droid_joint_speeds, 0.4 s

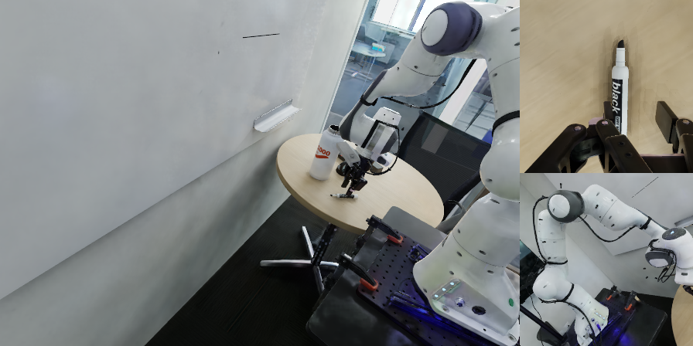R joints -33 44 -9 -122 41 163 53, 371 -363 36, 6 7 -100, 74 -68 0, 45. Camera 165 678 685, 42 -71 -56, -77 -61 19

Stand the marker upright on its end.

[1.41, 0.75, -0.95, 0.19, -0.42, -0.35, 1.20, 0.48]
